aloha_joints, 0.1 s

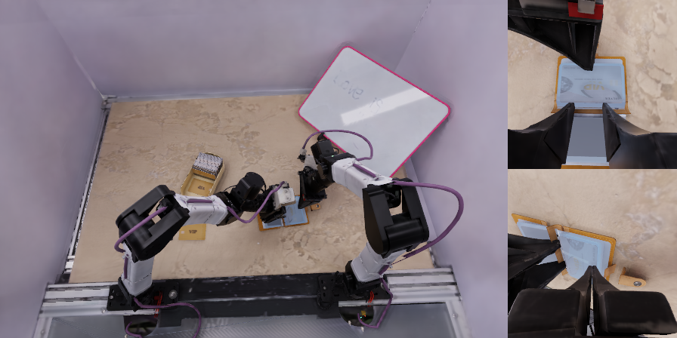R joints 12 98 55 -37 -22 9, 260 -180 25, 6 39 -92, 9 -92 -39, 0. L joints -53 115 57 23 26 19, 245 -119 22, 10 -85 -52, -99 -11 -1, 40. Camera -86 -27 938, 47 0 -88, -4 -100 -2
[-0.918, 2.015, 1.002, 0.404, 0.448, 0.327, 0.44, 0.214, 1.711, 0.960, -0.650, -0.385, 0.161, 0.00]

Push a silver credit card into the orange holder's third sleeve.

[-0.920, 1.972, 1.011, 0.377, 0.470, 0.324, 0.45, 0.214, 1.683, 0.971, -0.682, -0.372, 0.168, 0.00]
